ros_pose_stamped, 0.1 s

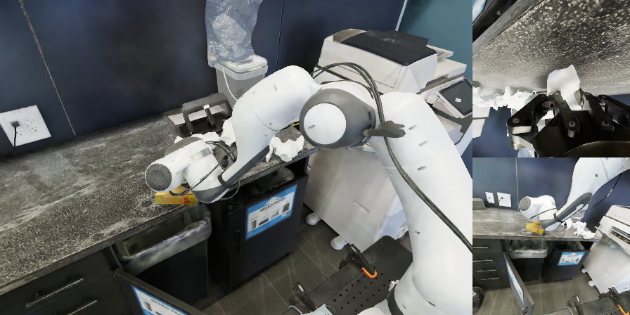R 735 232 56, 66 -43 -61, 55 84 0, 31. Camera -33 499 737, 66 -42 -62, -53 -85 1
pose: {position: {x: 0.7349, y: 0.2320, z: 0.0564}, orientation: {x: 0.255, y: 0.860, z: -0.126, w: 0.424}}
gripper: {position: 0.0305}

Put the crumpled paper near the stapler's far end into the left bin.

pose: {position: {x: 0.6917, y: 0.2415, z: 0.0661}, orientation: {x: 0.264, y: 0.851, z: -0.134, w: 0.433}}
gripper: {position: 0.0000}
